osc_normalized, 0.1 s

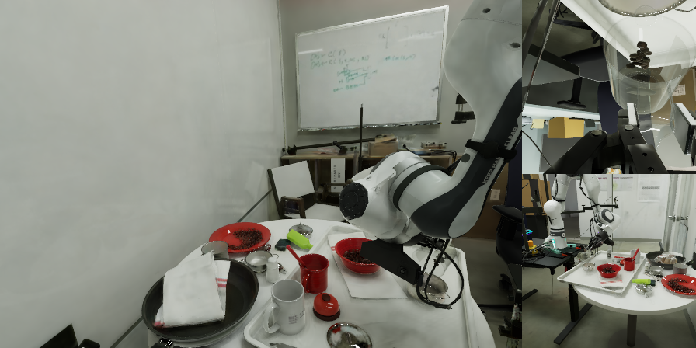R 381 -138 167, -37 -76 -54, 90 -44 0, 28. Camera 390 579 527, 56 -79 -24, -83 -56 -7

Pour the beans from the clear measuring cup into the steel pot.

[0.010, 0.022, -0.005, -0.044, 0.027, -0.001, 0.98]
